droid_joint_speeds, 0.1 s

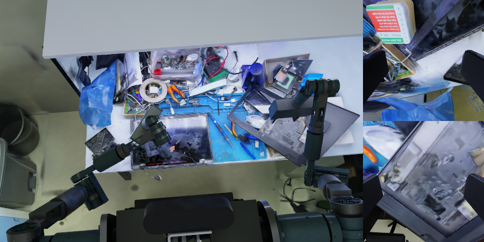R joints -71 73 100 -113 18 134 -4, 424 -417 131, 1 0 -100, 2 -100 0, 80. L joints -115 -99 154 -97 2 122 64, 441 154 104, 26 24 -93, -81 59 -7, 73. Camera 7 12 1297, 35 -2 -94, -8 -100 -1

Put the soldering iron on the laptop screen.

[0.00, 0.00, 0.00, 0.00, 0.00, 0.00, 0.00, 0.00, -0.32, 0.33, -0.21, -0.35, -0.93, 0.37, -0.74, 0.09]
